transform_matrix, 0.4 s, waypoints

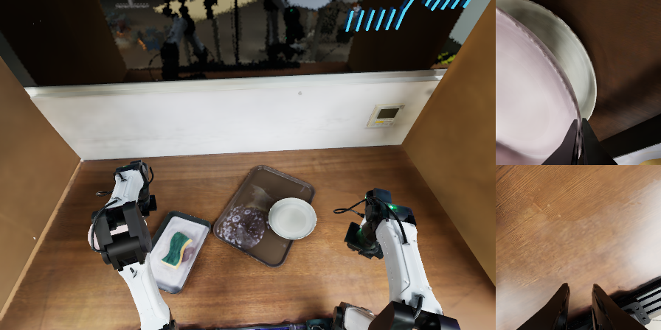R 194 -318 151, 5 -5 -100, -57 -82 1, 19. L 384 399 79, -13 27 -95, 31 -90 -30, 3. Camera -69 26 889, 65 -3 -76, -6 -100 -1
right matrix: 0.818 -0.573 0.054 0.194 -0.571 -0.820 -0.050 -0.318 0.073 0.010 -0.997 0.151; gripper: 0.019
left matrix: 0.940 0.315 -0.134 0.384 0.340 -0.900 0.273 0.399 -0.035 -0.302 -0.953 0.079; gripper: 0.003

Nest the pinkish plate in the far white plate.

right matrix: 0.815 -0.577 0.054 0.195 -0.575 -0.817 -0.040 -0.317 0.068 0.002 -0.998 0.152; gripper: 0.020
left matrix: 0.939 0.319 -0.131 0.388 0.344 -0.895 0.284 0.406 -0.027 -0.312 -0.950 0.073; gripper: 0.000
